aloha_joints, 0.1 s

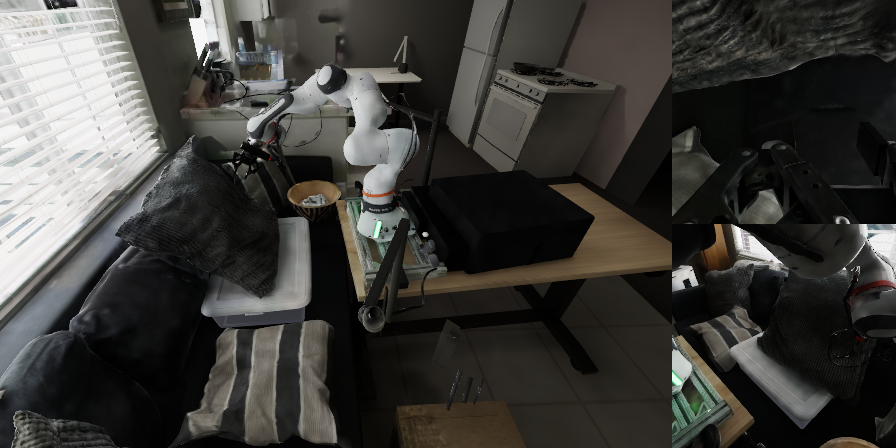R joints -81 56 42 -96 -5 154 32, 580 -460 361, 52 17 -84, 85 2 53, 51. Camera 253 974 1078, -8 -80 -59, -99 10 0
[-1.409, 0.982, 0.737, -1.677, -0.081, 2.684, 0.564, 0.58]

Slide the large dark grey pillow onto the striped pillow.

[-1.319, 1.096, 0.694, -1.553, -0.085, 2.701, 0.560, 0.59]
